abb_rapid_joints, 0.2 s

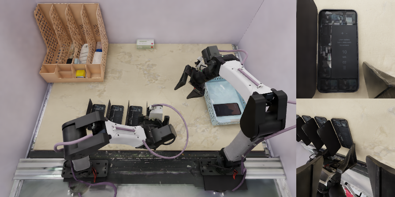R joints 10 100 80 -55 -30 34, 319 -142 144, 13 53 -84, -30 -78 -54, 74. L joints -74 104 51 -11 -50 -57, 205 -1 23, 81 -5 -59, -6 -100 0, 88. Camera -111 33 859, 48 -1 -88, -2 -100 1
T_ROB_R: MoveAbsJ [10.0,99.6,79.8,-55.1,-29.7,34.2], vmax, fine, tool0;
T_ROB_R: g_MoveTo 74.3;
T_ROB_L: MoveAbsJ [-73.5,104.1,50.5,-10.5,-50.3,-57.3], vmax, fine, tool0;
T_ROB_L: g_MoveTo 87.6;

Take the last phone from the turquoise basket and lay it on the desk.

T_ROB_R: MoveAbsJ [-2.1,96.3,83.5,-75.3,-9.6,39.6], vmax, fine, tool0;
T_ROB_R: g_MoveTo 86.4;
T_ROB_L: MoveAbsJ [-73.5,96.2,56.6,-22.5,-50.1,-57.2], vmax, fine, tool0;
T_ROB_L: g_MoveTo 88.2;
